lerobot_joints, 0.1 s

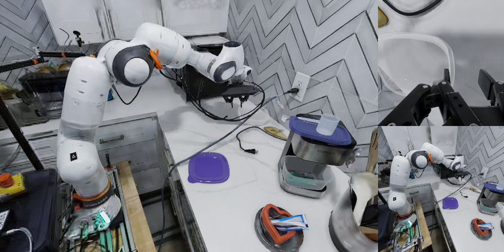R joints 5 24 4 -92 4 136 -48, 747 115 116, 30 10 -95, -77 61 -18, 42. Camera 139 -568 602, 35 74 -57, 90 -44 -2
{"j1.pos": 4.6, "j2.pos": 24.1, "j3.pos": 3.9, "j4.pos": -91.8, "j5.pos": 3.7, "j6.pos": 135.6, "j7.pos": -48.0, "grip.pos": 48}

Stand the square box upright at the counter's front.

{"j1.pos": 6.9, "j2.pos": 30.6, "j3.pos": 2.8, "j4.pos": -82.5, "j5.pos": 0.5, "j6.pos": 132.2, "j7.pos": -45.0, "grip.pos": 48}
